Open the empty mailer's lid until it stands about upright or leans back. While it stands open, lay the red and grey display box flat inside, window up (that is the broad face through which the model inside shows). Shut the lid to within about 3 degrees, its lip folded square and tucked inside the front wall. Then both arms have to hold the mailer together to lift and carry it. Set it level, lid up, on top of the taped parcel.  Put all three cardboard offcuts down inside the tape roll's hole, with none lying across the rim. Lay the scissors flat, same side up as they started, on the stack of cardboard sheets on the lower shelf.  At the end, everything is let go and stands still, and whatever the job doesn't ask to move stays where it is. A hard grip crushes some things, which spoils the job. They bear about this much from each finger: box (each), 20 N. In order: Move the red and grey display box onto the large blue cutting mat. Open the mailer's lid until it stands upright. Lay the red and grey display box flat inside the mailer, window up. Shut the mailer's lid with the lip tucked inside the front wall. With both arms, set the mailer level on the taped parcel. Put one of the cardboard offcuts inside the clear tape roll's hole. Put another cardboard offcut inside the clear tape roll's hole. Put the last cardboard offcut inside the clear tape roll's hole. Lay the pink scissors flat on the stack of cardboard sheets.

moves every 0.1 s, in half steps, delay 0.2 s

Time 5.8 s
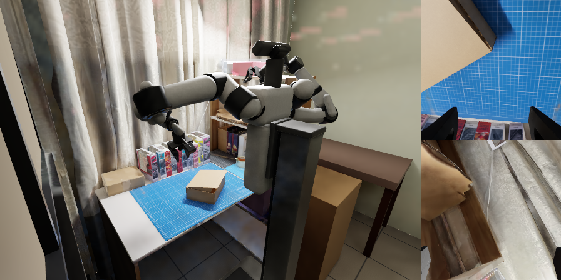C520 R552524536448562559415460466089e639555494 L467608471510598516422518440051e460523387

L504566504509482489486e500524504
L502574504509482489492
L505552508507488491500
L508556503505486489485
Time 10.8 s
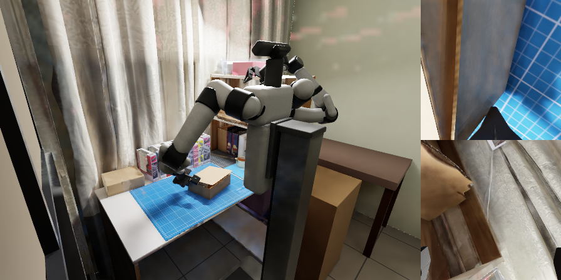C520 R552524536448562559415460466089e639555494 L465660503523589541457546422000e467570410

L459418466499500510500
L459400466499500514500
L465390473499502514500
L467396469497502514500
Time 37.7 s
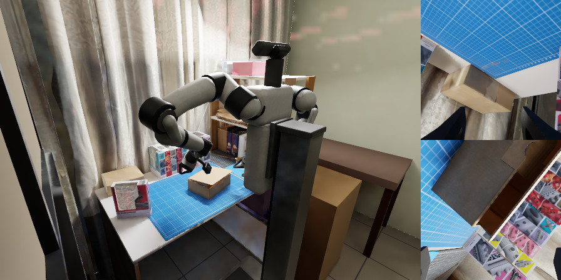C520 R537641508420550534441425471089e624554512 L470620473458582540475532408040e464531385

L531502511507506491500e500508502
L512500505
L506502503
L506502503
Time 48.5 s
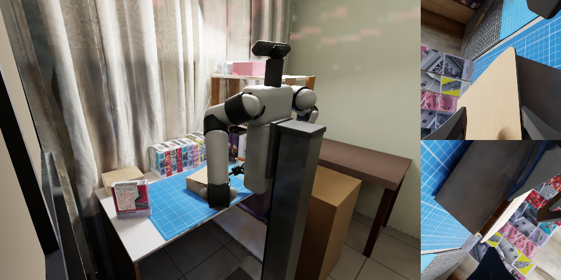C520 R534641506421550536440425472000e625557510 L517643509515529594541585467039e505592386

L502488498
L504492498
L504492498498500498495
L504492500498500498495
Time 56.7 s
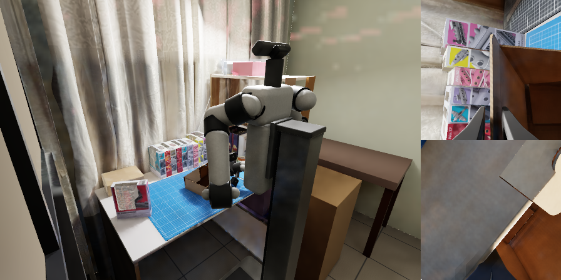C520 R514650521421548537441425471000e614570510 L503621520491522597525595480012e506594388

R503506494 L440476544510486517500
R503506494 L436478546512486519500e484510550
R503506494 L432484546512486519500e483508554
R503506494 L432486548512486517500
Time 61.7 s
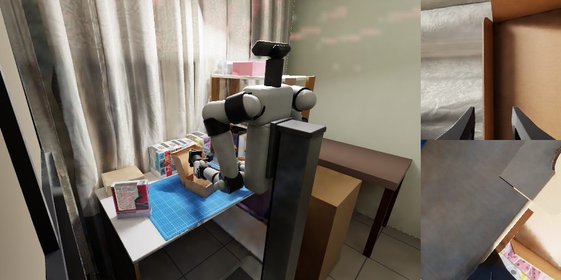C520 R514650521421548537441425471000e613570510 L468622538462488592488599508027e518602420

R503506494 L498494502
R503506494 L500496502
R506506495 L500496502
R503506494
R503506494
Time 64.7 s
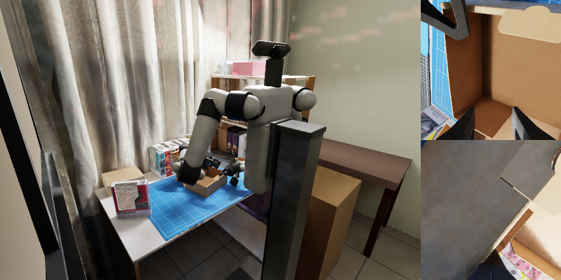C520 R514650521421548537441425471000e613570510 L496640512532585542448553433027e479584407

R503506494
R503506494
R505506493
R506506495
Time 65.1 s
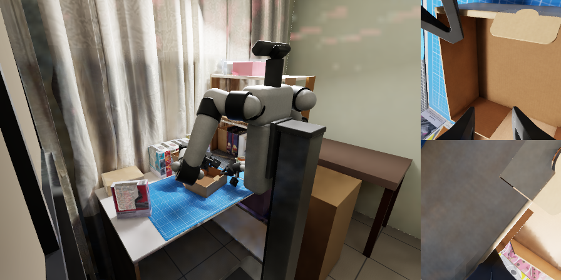C520 R514650521421548537441425471000e613570510 L497640512532585542448553433027e480584406

R503506494
R503506494
R505506493
R505506493
R504506496
R503506494
R503506494
R505506493
R505506493 L509528493500500500495
R503506494 L519554486500500500495
R504506496 L521548488500500498491
R506506495 L529536487502502496491
R503506494 L527530489504502498491
R503506494 L532524481502500500493
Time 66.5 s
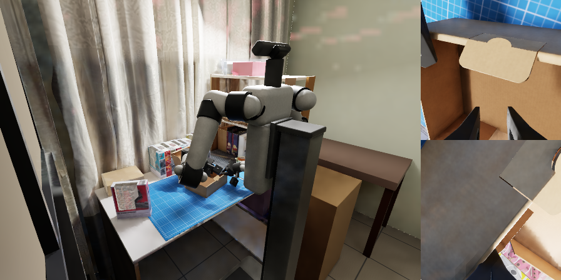C520 R514650521421548537441425471000e613570510 L500648509532585541447552433015e482586404

R505506493 L538514476500500498495
R505506493 L536502479502500498495
R503506494 L532506475500500500495
R504506496 L520494482
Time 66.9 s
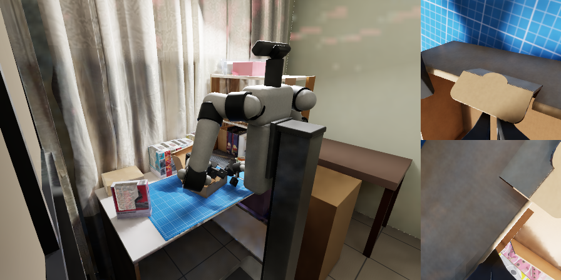C520 R514650521421548537441425471000e613570510 L506651505533585541448553433000e485588401

R504506496 L513480491
R504504496 L498444502
R506506495 L491416507502498500506
R506506495 L489418509
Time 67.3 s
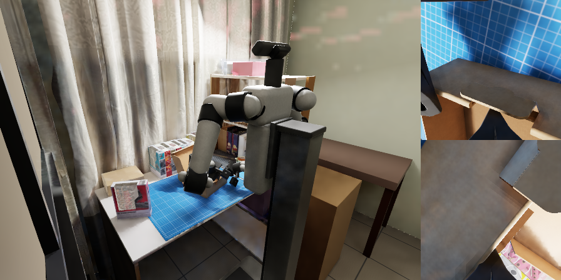C520 R514650521421548537441425471000e613570510 L510647502534585540448553433000e485587397

R504504496 L486436505
R504504496 L494468501
R506506495 L494488503
R504506496 L492498503
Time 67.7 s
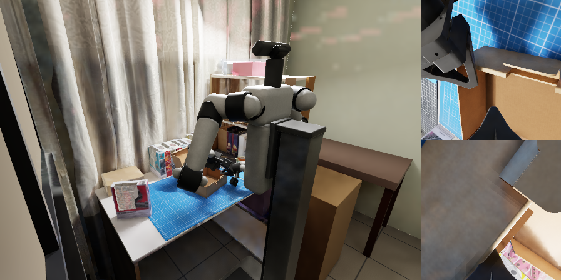C520 R514650521421548537441425471000e613570510 L510634503534584542448554434000e482584396

R504506496 L492500503
R504506496 L494500503
R504504496 L494500503
R504504496 L494498503
R506506495 L496500502
R506506495
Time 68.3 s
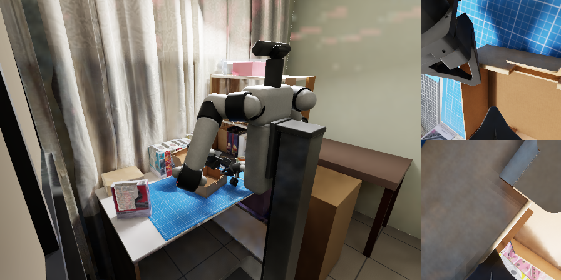C520 R514650521421548537441425471000e613570510 L509634503533584542448554434000e481583395

R504506496
R504504496
R506506495
R506506495
R504494496 L491508495494500505500
R504484496 L483514490489500509500
R503458492 L464526481479500516500
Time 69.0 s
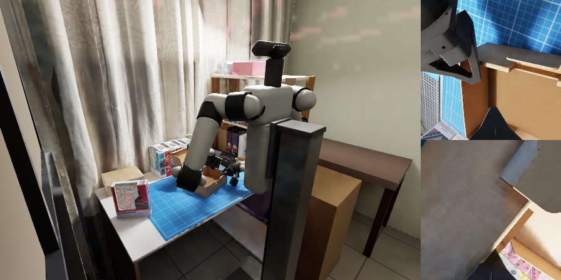C520 R514650521421548537441425471000e614569511 L508634503532585541448552433000e481583396

R502434500 L455534474472500521500
R511418509500502504500 L451540472470500523500
R520412516501504506500 L458538478474500520500
R519438510 L475524488483500512500
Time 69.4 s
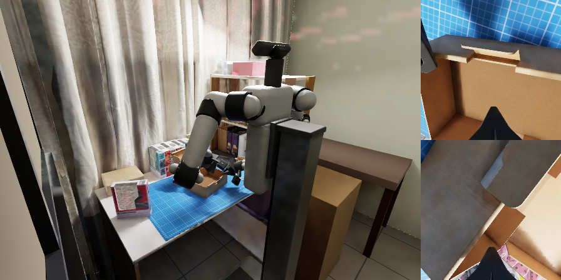C520 R516643516421551534440425474000e617565512 L499641497519595525442531425000e478581398

R521474512490508503500 L479532488487500511500
R526492516478514506500 L474550482485500513500
R511486511487510507500 L485540485489500509500
R515496509484510505500 L489538487491502507500
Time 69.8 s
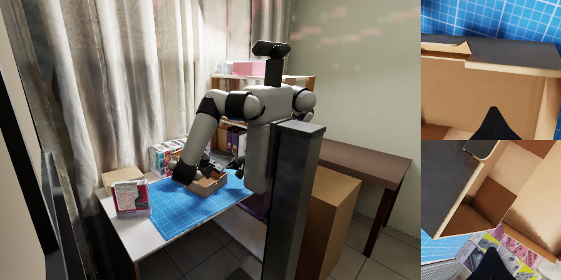C520 R522638516423554533439422485000e621558514 L493649494510599513441516421000e477581401

R521500506475514508500 L485546485489504509500
R527504508471516509500 L476538478491502507500
R529508509471516509500 L472512480
R527504508471516509500 L468498485
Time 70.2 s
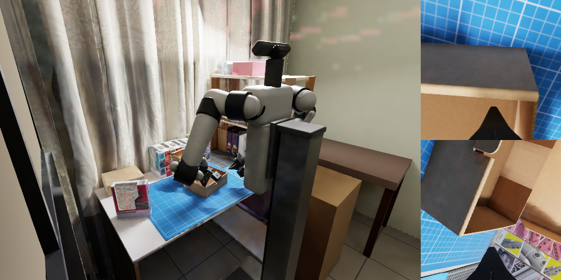C520 R528642516425558530440420504000e623555513 L489658490505600505440507420000e478582402

R529504509471516509500 L464498481
R527506510471516509500 L468498481
R527508512473516509500 L468498481
R529510511474514506500e518492494 L485470491
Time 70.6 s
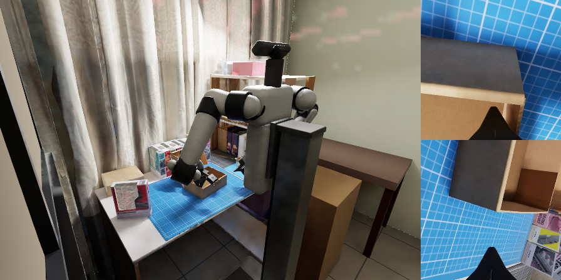C520 R534645515425562524446422530000e626553513 L482657487504600506440507420000e476579401

R531510511474514504500e520492494 L504442502
R520502504482510504500 L511448509
R506496499490504505500 L507448505498496502500
R497490508496504504500 L505440493494492503500
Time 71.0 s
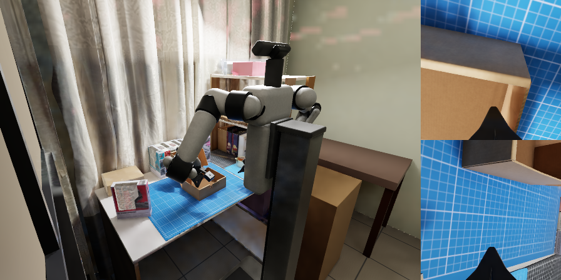C520 R541649516426565519450429549000e628552512 L481649487505600507439508421000e473576398

R499492514496506504500 L516426495496492502500
R501492514 L508450497e473460494
R497490514 L506454495496496502500e470454499
R495490514e510502495 L503450494496494502500
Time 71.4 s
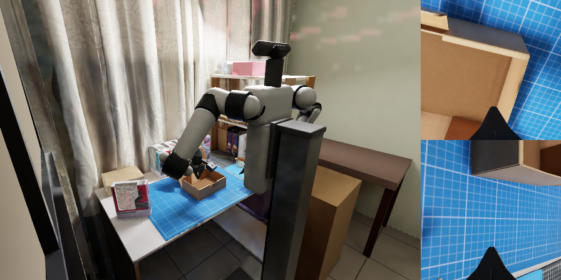C520 R541650515425564517452430554000e629552512 L483638486502600504444504417000e470571397

R493490513e511504493 L502444500498494504500
R494490501 L508456497e476454502
R496492496 L506466495498498502500e472448505
R491488511 L500472500
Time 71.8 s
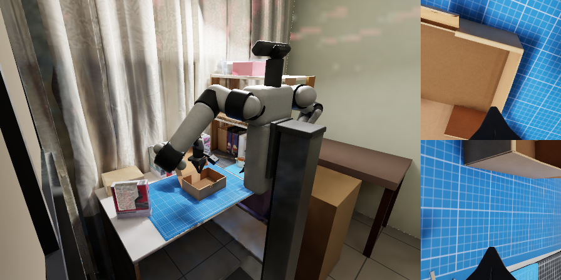C520 R542650516425564518453430554000e630552511 L484630485501600501448501415000e466564397

R493490511 L500476504502498500500
R497494508 L506480501
R500498504 L504480500500498500500e483458510
L502480500e481450512
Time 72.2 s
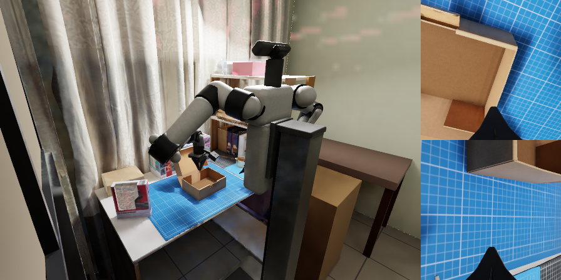C520 R541649517425563519454429553000e630552511 L485626485501600501449501414000e462558398

Re509506491 L498480502
Re509506491 L494484503500496502500
R505506489 L504490500e491470509
R505506489 L504492500e491472509
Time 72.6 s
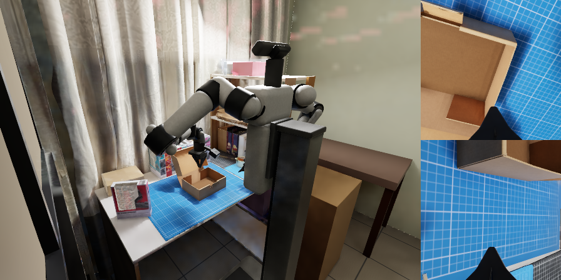C520 R540647518424562520454428552000e630552511 L484622485500600501451500413000e460552399

R497498506 L496494504
R497498506 L492498503
hold
hold
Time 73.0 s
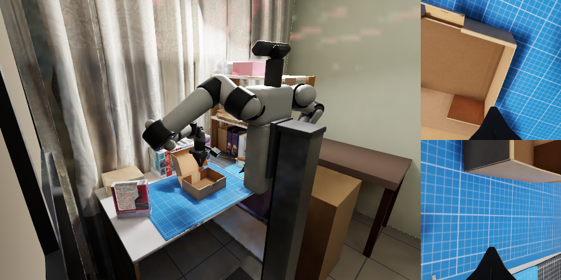C520 R541648517425563519454429553000e631553510 L485621485500600500450500413000e459549400

hold
hold
hold
hold
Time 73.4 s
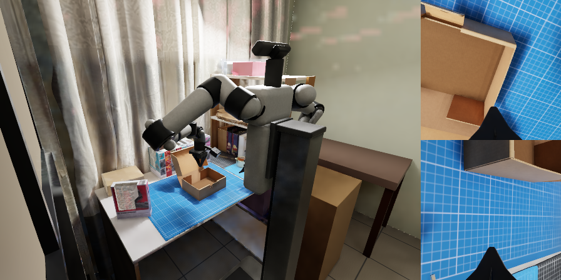C520 R541648517425563519454429553000e631553510 L485622485500600500450500413000e459548399

hold
L483498491500496500514
L465498485500492500507
L442496475498488502509
L433496470498488500500e494444480
L429498466498488502500e496440480
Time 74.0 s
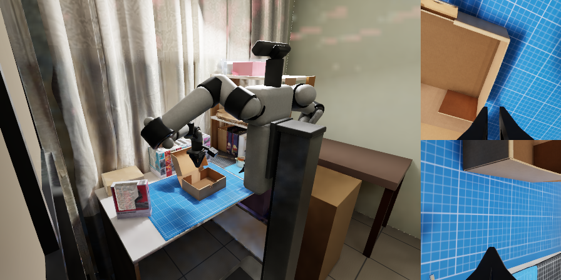C520 R541648517425563519454429553000e631553510 L479621482501600500455501410008e459544397

L452496478500492502500
L458496480500492500510
L449496474500490498510
L427498467498486502506
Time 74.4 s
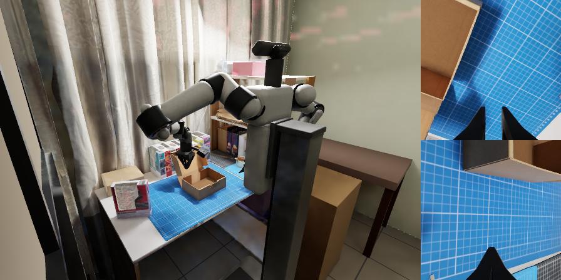C520 R541648517425563519454429553000e631553510 L469620478501600501462501407015e458536393

L450498476498490502500
L458498478500492500510
L450496476500490498510
L427496467498486502506
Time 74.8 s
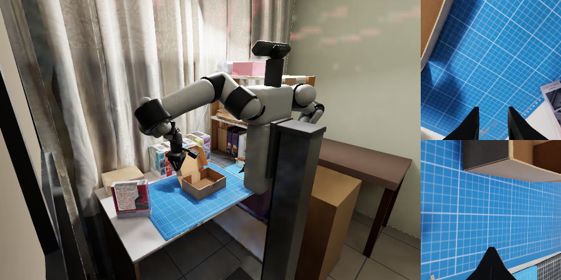C520 R541648517425563519454429553000e631553510 L458620473501600501470501405024e459531391

L452498478498490502500
L460498480500492500510
L450496476500490498510
L431496468500486500505
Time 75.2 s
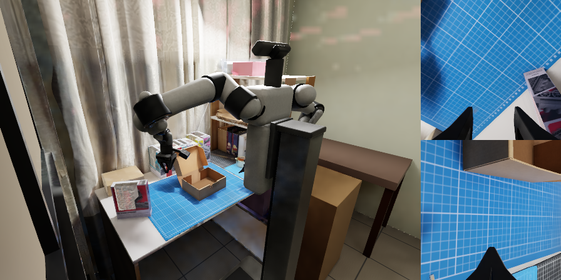C520 R541648517425563519454429553000e631553510 L447619468500600500478500402034e459527389

L454498476498490500500
L460498480500492500510
L450498476500490498510
L431496470500486500506
